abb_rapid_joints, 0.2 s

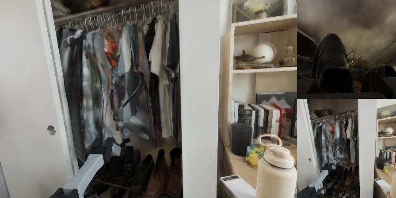R joints 30 178 136 9 16 -10, 615 292 -164, 84 16 -52, 36 -88 31, 35. Camera -111 -440 492, 79 59 -18, 59 -80 -6
MoveAbsJ [30.1,178.0,135.7,9.2,16.2,-10.5], vmax, fine, tool0;
g_MoveTo 34.5;

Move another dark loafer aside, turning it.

MoveAbsJ [29.5,179.0,135.9,9.2,15.6,-11.0], vmax, fine, tool0;
g_MoveTo 34.8;
